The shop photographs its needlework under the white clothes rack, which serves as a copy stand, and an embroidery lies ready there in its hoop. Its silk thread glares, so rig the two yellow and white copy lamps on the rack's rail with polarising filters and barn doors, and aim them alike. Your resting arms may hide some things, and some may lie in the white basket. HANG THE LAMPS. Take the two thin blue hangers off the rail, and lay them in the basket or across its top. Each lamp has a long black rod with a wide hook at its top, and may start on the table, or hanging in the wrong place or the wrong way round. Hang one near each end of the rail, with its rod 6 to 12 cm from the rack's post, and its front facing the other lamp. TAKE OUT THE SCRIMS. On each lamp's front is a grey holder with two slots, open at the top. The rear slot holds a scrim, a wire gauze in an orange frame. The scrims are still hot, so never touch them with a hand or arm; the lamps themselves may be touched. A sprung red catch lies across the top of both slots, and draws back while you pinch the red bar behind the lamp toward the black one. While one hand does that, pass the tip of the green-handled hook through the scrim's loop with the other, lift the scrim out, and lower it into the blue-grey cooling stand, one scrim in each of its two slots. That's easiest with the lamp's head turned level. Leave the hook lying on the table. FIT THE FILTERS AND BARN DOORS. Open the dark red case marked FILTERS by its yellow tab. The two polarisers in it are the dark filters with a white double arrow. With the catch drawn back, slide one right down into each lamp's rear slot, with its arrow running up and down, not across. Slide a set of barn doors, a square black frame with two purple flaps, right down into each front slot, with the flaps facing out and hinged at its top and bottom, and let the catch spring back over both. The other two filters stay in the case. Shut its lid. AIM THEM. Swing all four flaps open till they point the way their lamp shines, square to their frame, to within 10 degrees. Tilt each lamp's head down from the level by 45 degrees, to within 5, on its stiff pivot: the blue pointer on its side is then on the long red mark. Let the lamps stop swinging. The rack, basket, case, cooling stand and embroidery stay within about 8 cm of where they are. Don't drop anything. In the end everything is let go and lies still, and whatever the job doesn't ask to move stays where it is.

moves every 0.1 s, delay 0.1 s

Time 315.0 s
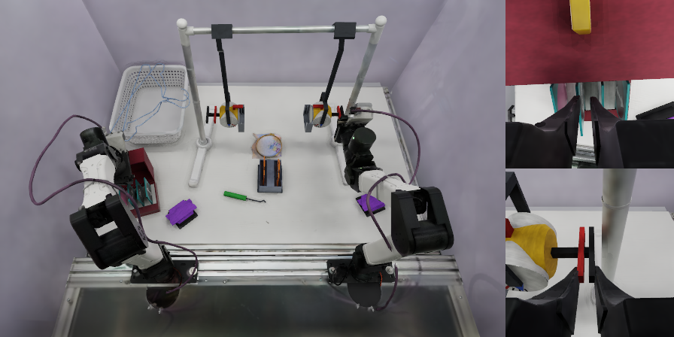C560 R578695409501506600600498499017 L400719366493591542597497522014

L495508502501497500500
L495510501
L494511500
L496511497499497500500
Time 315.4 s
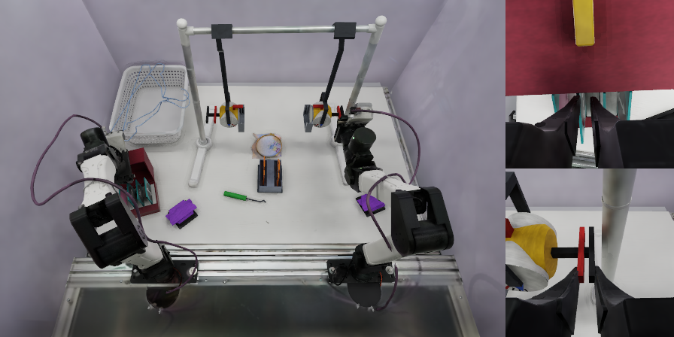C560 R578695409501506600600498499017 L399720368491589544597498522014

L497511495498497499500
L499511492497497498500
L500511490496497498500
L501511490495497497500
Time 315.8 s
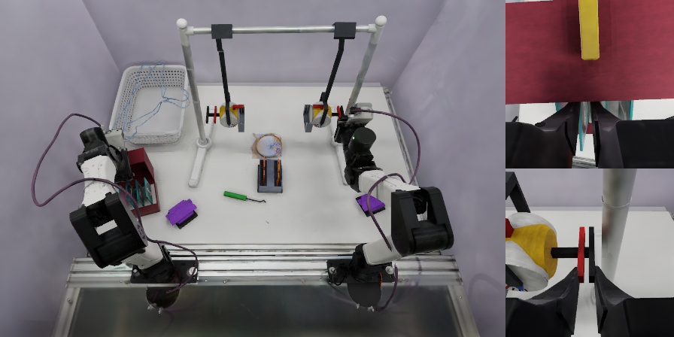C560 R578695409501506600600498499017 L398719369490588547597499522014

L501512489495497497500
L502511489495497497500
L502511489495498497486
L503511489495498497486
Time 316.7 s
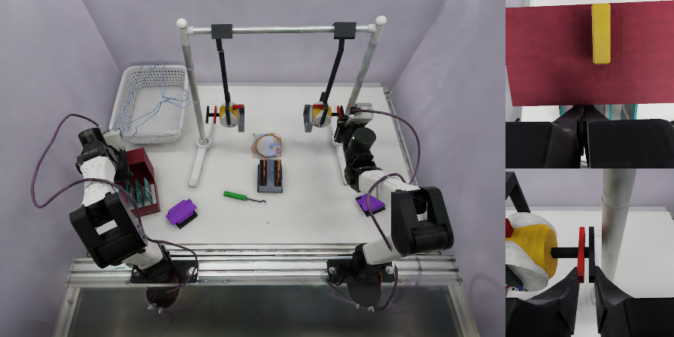C560 R578695409501506600600498499017 L397720370489587548597499524000

L506511488494499497500
L506511488493499497500
L506511487493499496500
L507511487493499496500
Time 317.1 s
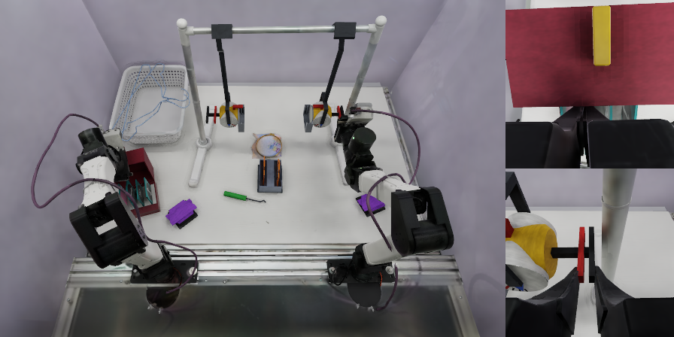C560 R578695409501506600600498499017 L397720370489587548597499524000

L507511487493499496500
L507511487493499496500
L507511487493499496500
L507511487493499496500
L506510487493499496500
L506511487493499496500
L507511487493499496500
L507511487493499496500
L507497486494499497500
L507483484495499498500
L508480483494499497518
L507477484495499497518
L505479488497499499516
L501480494
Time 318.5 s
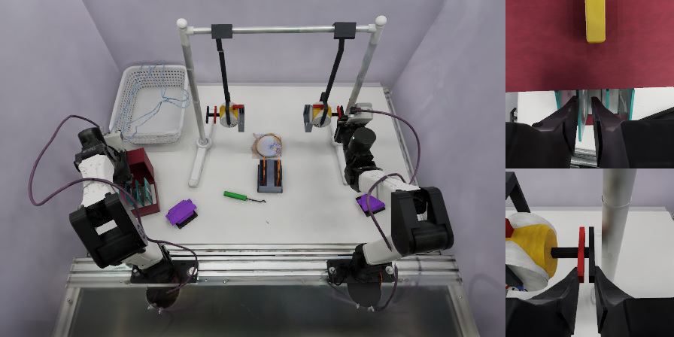C560 R578695409501506600600498499017 L399719365493591540597497524017

L498480500503499502500
L495478506506499504500
L493477509507499504500
L492476510507499505500
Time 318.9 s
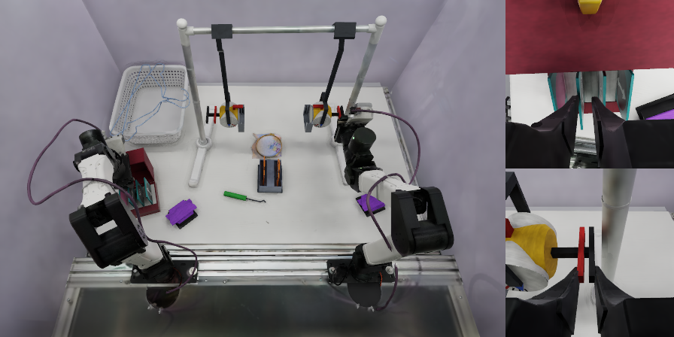C560 R578695409501506600600498499017 L401720362495593536597495524017

L492477511507499505500
L494480509507499504500
L496488505504499503500
L498497502
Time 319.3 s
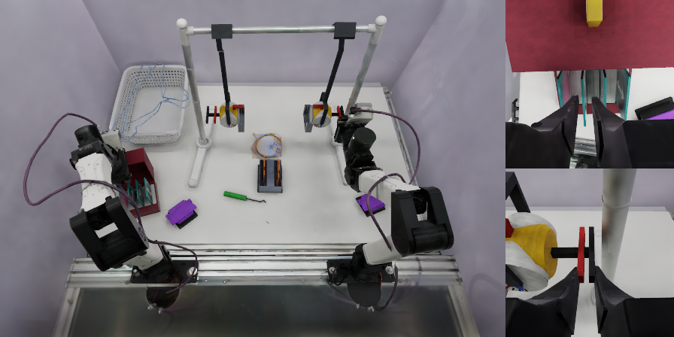C560 R578695409501506600600498499017 L399714364492590542597497524017

L498501501
L499502501
L499502501
L500502502
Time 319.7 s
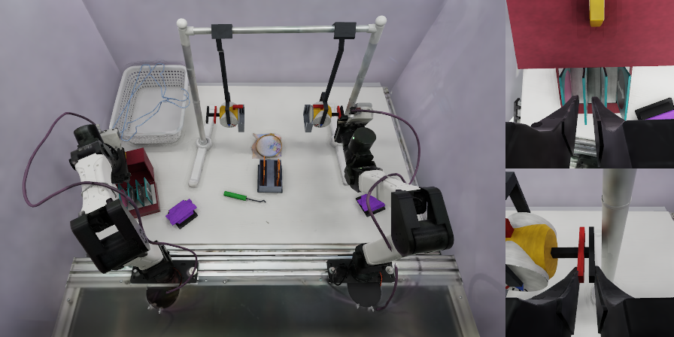C560 R578695409501506600600498499017 L399714364491590542597498525017

L500502502
L500502502
L500502502
L500502502
L500502502
L500502501
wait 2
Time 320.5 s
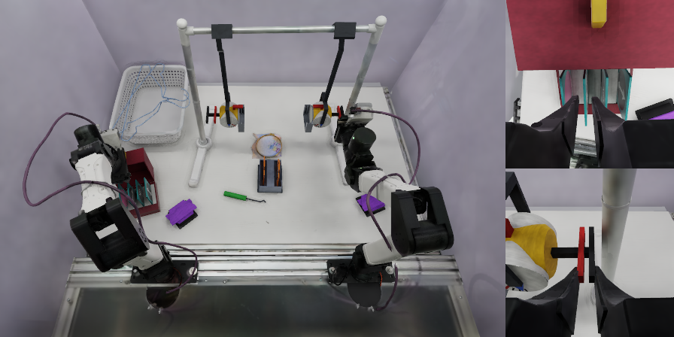C560 R578695409501506600600498499017 L399714364491590542597498525017

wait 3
L501507500
L501513500499499499500
L501517500
L502522498498498497500
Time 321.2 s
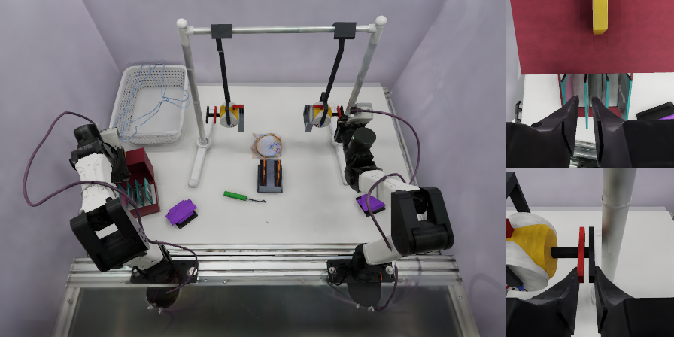C560 R578695409501506600600498499017 L398715366490589543597498526017

L502522496497498497500
L502519497498498498500
L502514497
L501514498
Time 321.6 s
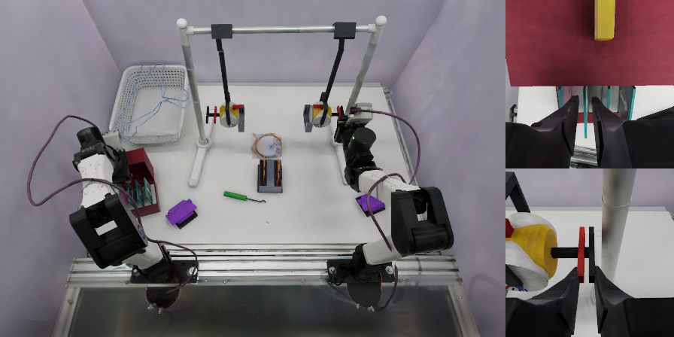C560 R578695409501506600600498499017 L398719366491590542596497527017

L501514499499501500500
L501514499
L501513497
L501510497
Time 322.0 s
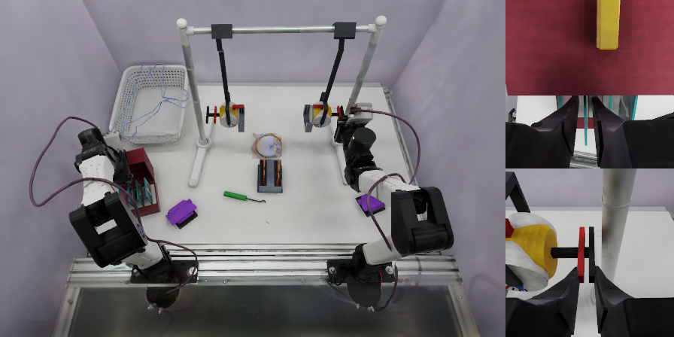C560 R578695409501506600600498499017 L398720367490590543596498527017

L502509496
L503509495
L503509494
L503509494
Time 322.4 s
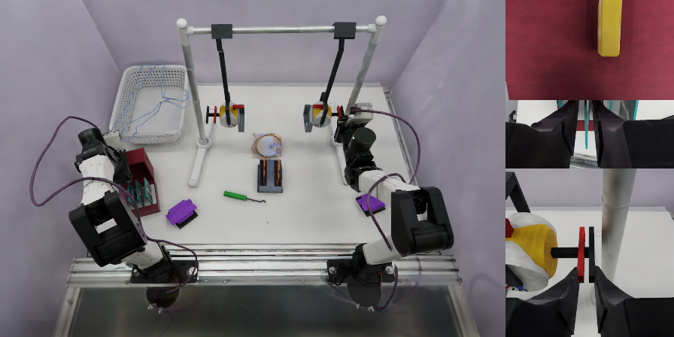C560 R578695409501506600600498499017 L397720367490589544596498527017

L503508494498501499482
L502505496499501500482
L501502498500501500490
L502501499
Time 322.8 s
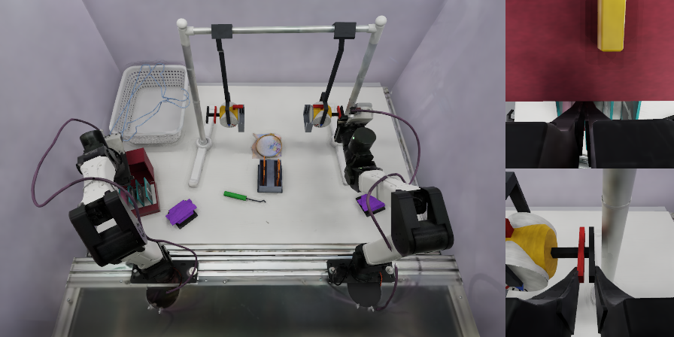C560 R578695409501506600600498499017 L398722366490590542596498527002

L502501499
L502501499
L502501499
L502501499
L502501499
L502501499
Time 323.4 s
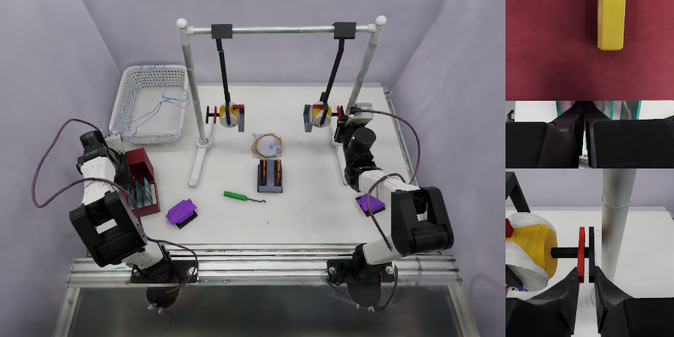C560 R578695409501506600600498499017 L398722366490590543596498526002

L502501499
L502501499
L502501499
L501501499
L502501499
L502501499
L501501499
L501501499
L502501499
R497502489496500501490 L501486499500500500498
R495505477492500501490 L501471499501500500498
R496505478492500501490 L501471499
R498502478492500501490 L501457499
R501498482492500500490 L500448499502500502498
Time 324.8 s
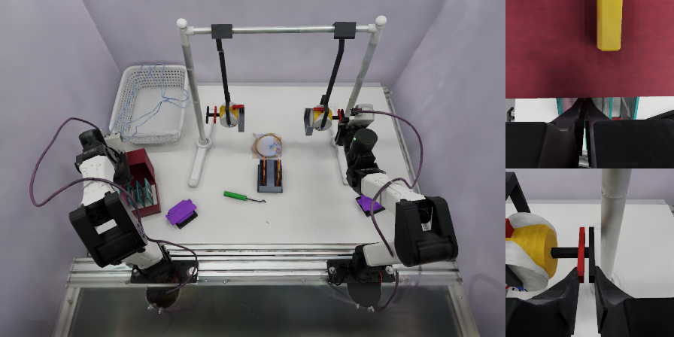C560 R578694405501511599600498499017 L399720366492591542597497526002

R500499486494500500490 L500438495502500503498
R500499490495500500490 L501434490503501504498
R499500496 L500443488503501504498
R498500499 L510449487504501504498
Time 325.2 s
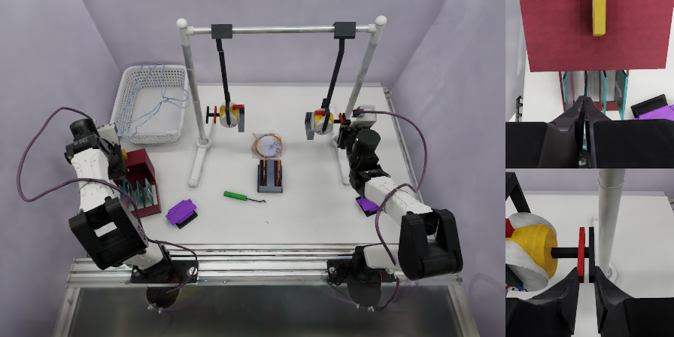C560 R578694401502515599600498499017 L400706365493590543597496524002

R498500499 L519453488506501503498
R498500499 L525452489507500503498
R498500499 L533456498512500504498
L537462506516499504498
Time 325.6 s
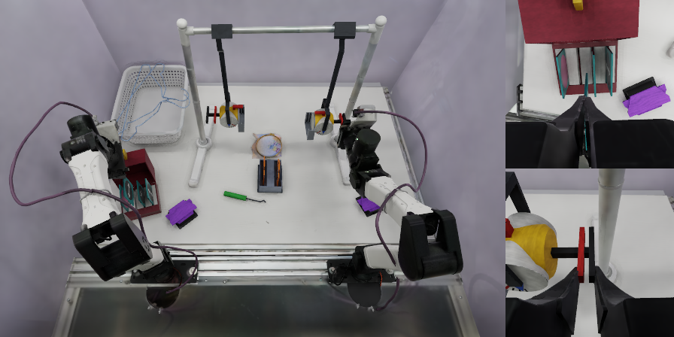C560 R578694401502516599600498499017 L407697361495589545598496520002

L540472511517498504498
L524481509513495503498
L520481513514493503498
L519478518517492504498
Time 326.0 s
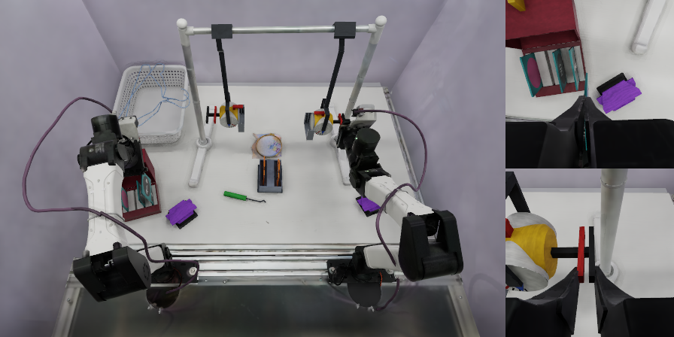C560 R578694401501517598600498499017 L421694361499584554599493514002

L528475520520493504498
L521474518518493504498
L518471519520491503498
L519471521520490503498
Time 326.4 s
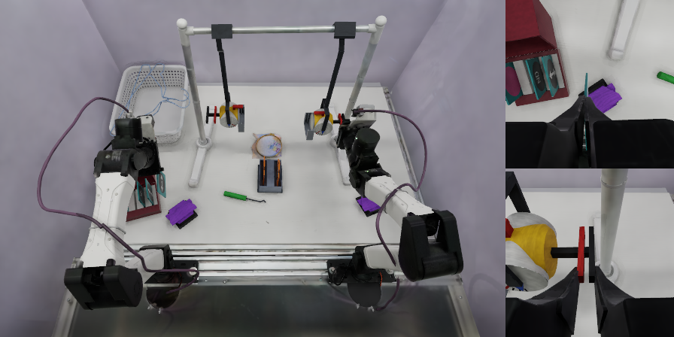C560 R578694401501517598600498499017 L432692364500579561599492510002

L527471522522491503498
L520471520520492502498
L518470522521490502498
L518471524521489501498
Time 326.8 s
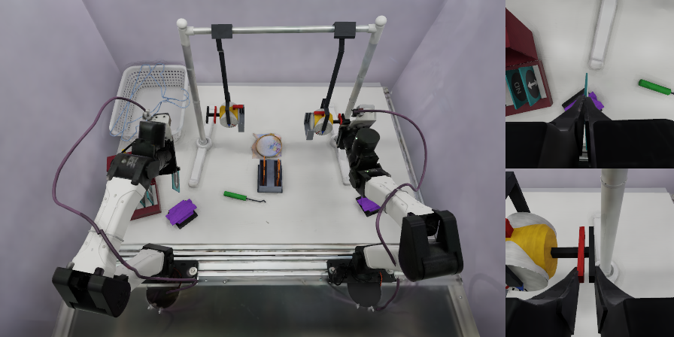C560 R578694401501517598600498499017 L443690366500573568599493507002

L527471525522490502498
L522473523520491501498
L520471524520489500498
L522470525521489499498
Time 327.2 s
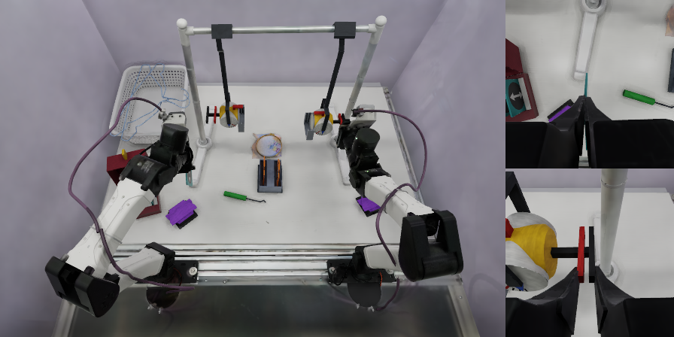C560 R578694401501517598600498499017 L454688368501565576600494504002

L530468526523490499498
L523470523521491498498
L521467524522489497498
L522463524522489496498
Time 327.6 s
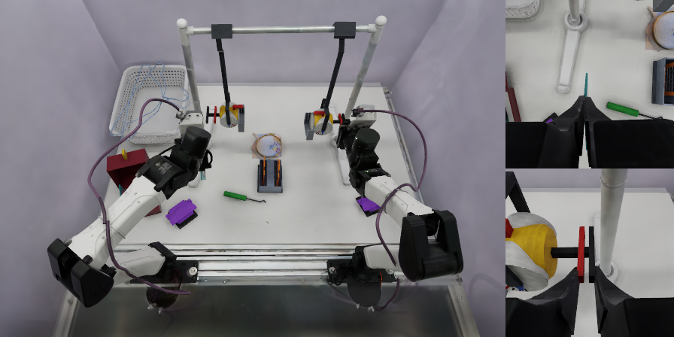C560 R578694401501517598600498499017 L465686371501557582600495502002

L530459525524490496498
L527460522522491496498
L527456523523491495498
L529453524525491495498
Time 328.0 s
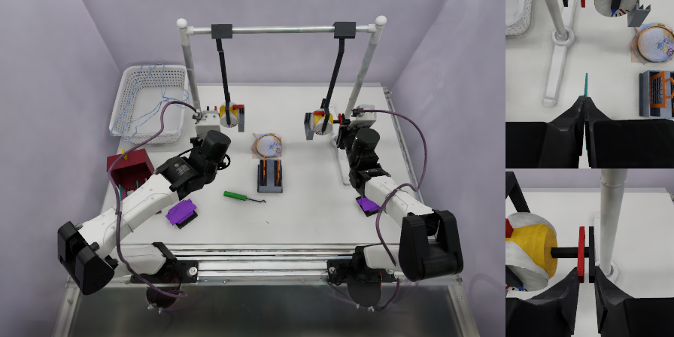C560 R578694401501517598600498499017 L475685374501548588600498500002

L535450525526492495498
L527453521523492494498
L527451521523492494498
L528448520524492493498
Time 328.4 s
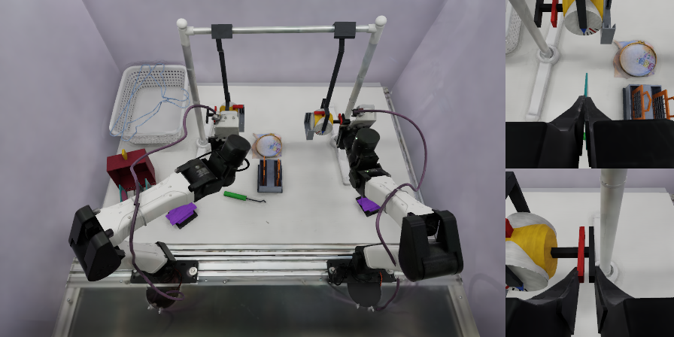C560 R578694401501517598600498499017 L486683377503538593600499498002

L535447522525492494498
L528452517521493494498
L528451517521493493498
L528449517522493492498
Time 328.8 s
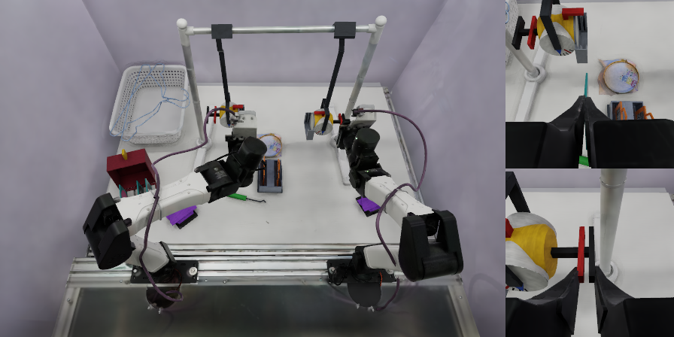C560 R578694401502517598600498499017 L498681380504526596600501495002

L534447518524493492498
L526452515520493492498
L528453512520494492498
L528449513520493491498
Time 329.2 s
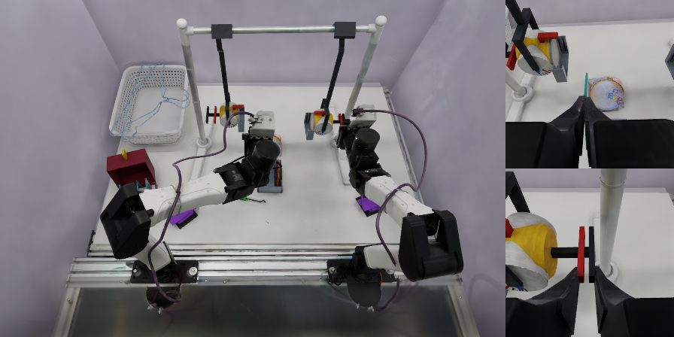C560 R578694401502517598600498499017 L509678383506513599600503493002

L535446515522494490498
L526453512518494490498
L527454509518495491498
L527452508518496490498
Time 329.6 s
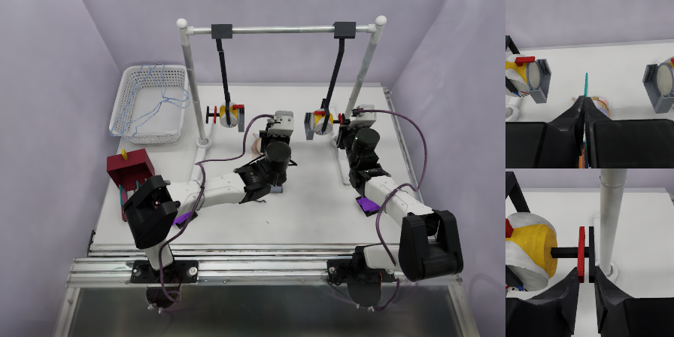C560 R578694401502517598600498499017 L520674387507500600600505493002

L535449510520497490498
L528456507517497490498
L528458506517497491498
L529457506517497491498
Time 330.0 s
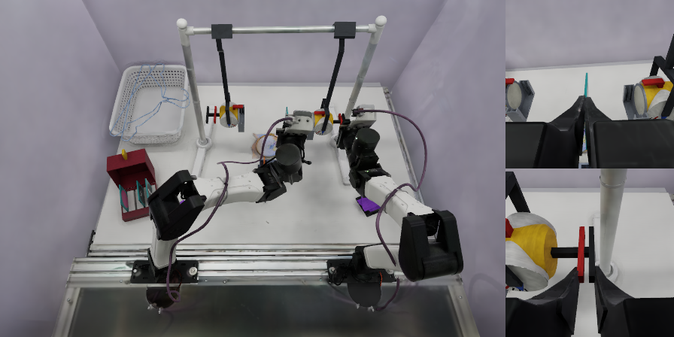C560 R578694401502517598600498499017 L531670390508487599600505492002

L536453508519498491498
L526460504515499492498
L520471508513498493498
L513477512511498493498
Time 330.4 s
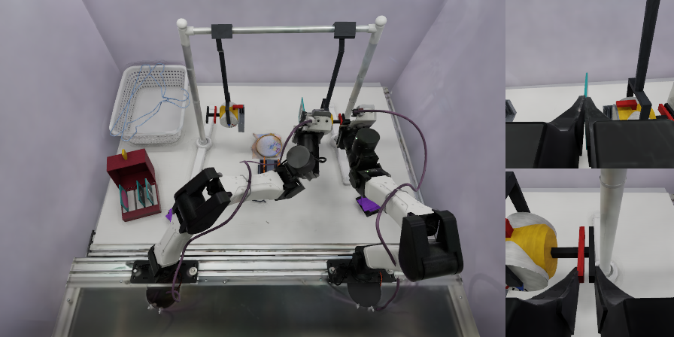C560 R578694401502517598600498499017 L541666393508476597600506493003

L514478516511498492498
L511482512509498493498
L504488510506498494498
L499488509505498493498
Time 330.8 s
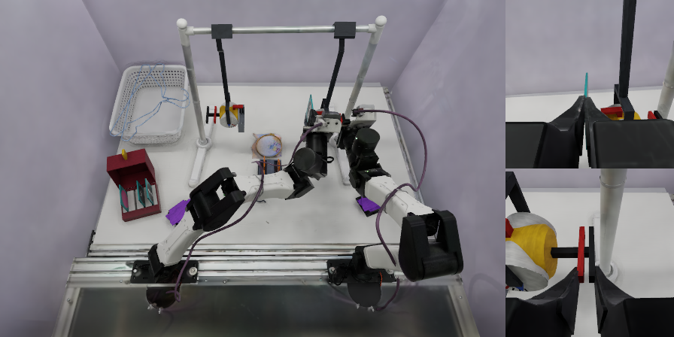C560 R578694401502517598600498499017 L548668396508470595600506493002

L496486508504498492498
L496486508504498491498
L497487507503498492498
L498488506503498492498
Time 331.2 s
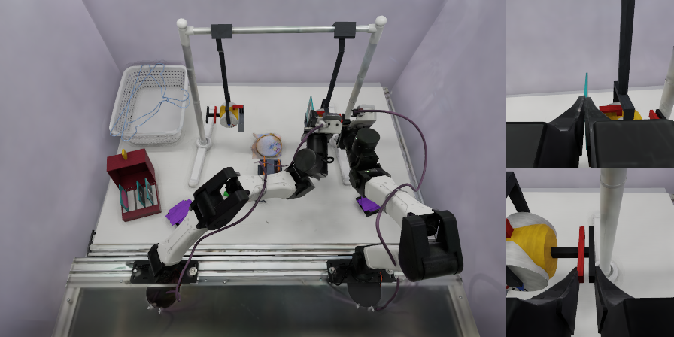C560 R578694401502517598600498499017 L548670397508470595600506494002

L498488506503498492498
L498488507503498491498
L497486506503498491498
L495484505503498491498
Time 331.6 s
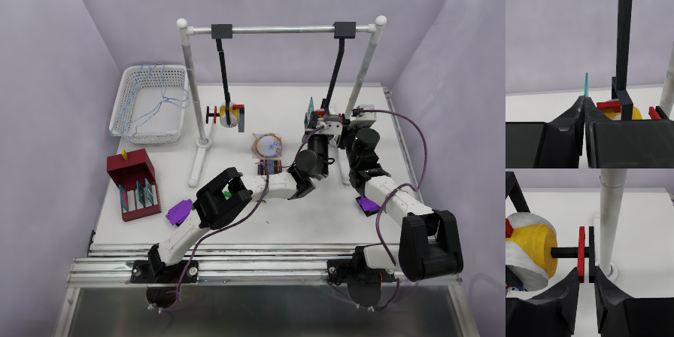C560 R578694401502517598600498499017 L549672398508470595600506494002

L495481504503498491498
L494480504503498491498
L494480504503498491498
L494480504503498491498
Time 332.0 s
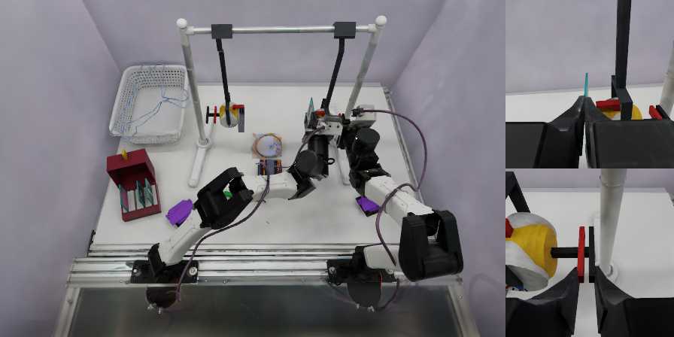C560 R578694401502517598600498499017 L549672398508470595600506494002

L494482503503498492498
L495489502501498494498
L498498501500499497498
L499503500
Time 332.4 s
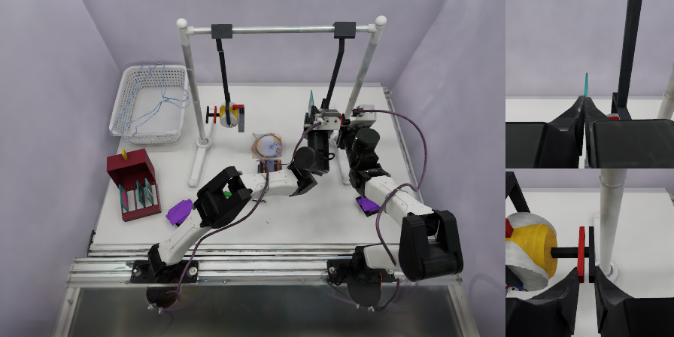C560 R578694401502517598600498499017 L548667399504466594600499495002

L500504500
L500504500
L501503500
L501503500
